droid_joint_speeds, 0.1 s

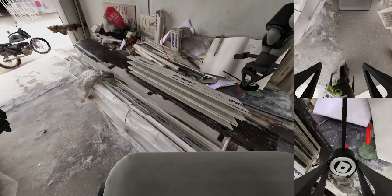R joints -100 46 -102 -62 59 62 -53, 463 -402 152, -4 -2 -100, 39 -92 0, 56. L joints -124 119 -109 -102 -5 -23 -89, 183 480 172, 0 0 -100, -100 1 0, 87. Torso joints 640. Base. Camera 63 61 468, 70 0 -72, -1 -100 -1

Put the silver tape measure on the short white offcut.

[-0.21, 0.11, 0.00, -0.10, 0.00, 0.00, -0.06, 0.83, 0.00, 0.00, 0.00, 0.00, 0.00, 0.00, 0.00, 0.03, 0.000, 0.000, 0.000, 0.00]
